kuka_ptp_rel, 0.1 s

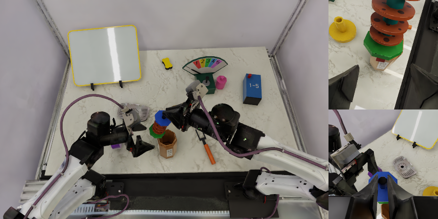R joints 59 59 52 3 5 13, 190 19 330, 56 83 -6, 80 -56 -23, 14. L joints -27 40 28 -13 41 7, 165 98 184, 30 -90 -32, -91 -37 17, 86. Camera -165 11 963, 50 3 -87, 0 -100 -3

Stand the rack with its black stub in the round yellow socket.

R: PTP_REL {A1 -0.67, A2 -1.08, A3 -2.95, A4 3.54, A5 1.18, A6 3.19}
R: GRIP(0.0)
L: PTP_REL {A1 -0.41, A2 0.21, A3 0.03, A4 2.18, A5 -1.92, A6 -4.55}
L: GRIP(86.6)
